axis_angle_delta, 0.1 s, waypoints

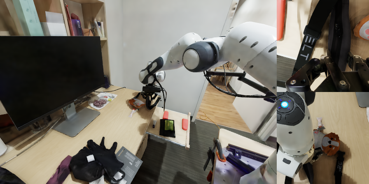R 649 -362 17, 0 0 -100, 85 52 0, 33. Camera 250 384 551, 50 -73 -47, -81 -59 5

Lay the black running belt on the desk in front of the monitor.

position: 0.4 -2.2 1.0; rotation: -0.20 -0.25 0.95 0.3; gripper: 0.0
